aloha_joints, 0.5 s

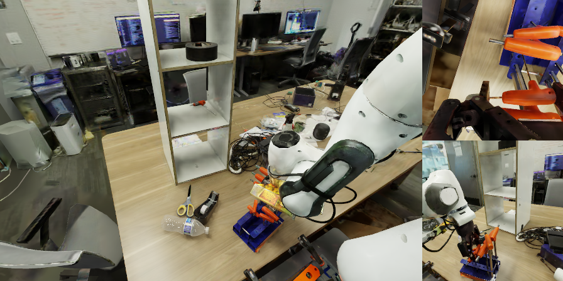R joints -28 -9 19 -167 -34 161 88, 342 -74 196, 4 -23 -97, 92 40 -6, 70. Camera 28 368 832, 73 -36 -59, -44 -90 0
[-0.491, -0.151, 0.324, -2.917, -0.590, 2.809, 1.542, 0.85]

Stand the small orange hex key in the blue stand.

[-0.507, -0.058, 0.291, -2.880, -0.570, 2.851, 1.482, 0.67]
